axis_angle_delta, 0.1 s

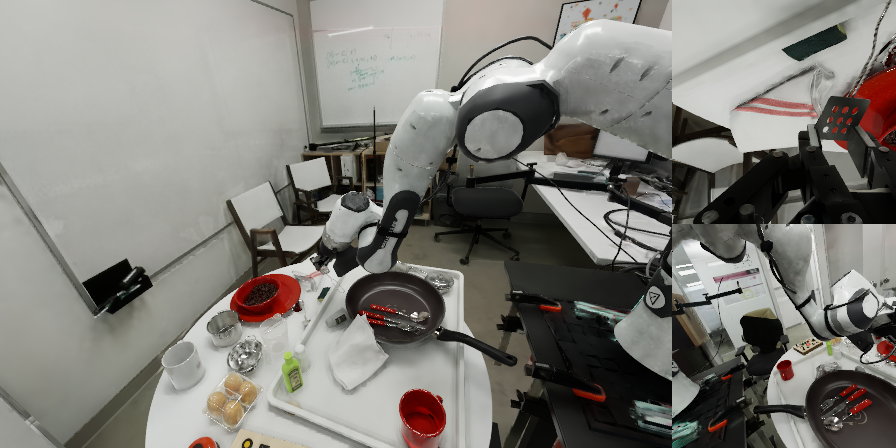R 735 -234 150, 46 -30 -83, 54 84 0, 27. Camera 418 462 681, 30 -84 -45, -95 -30 -9

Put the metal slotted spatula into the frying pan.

position: -12.9 -0.2 -2.0; rotation: 0.12 0.24 0.96 23.0; gripper: 0.0
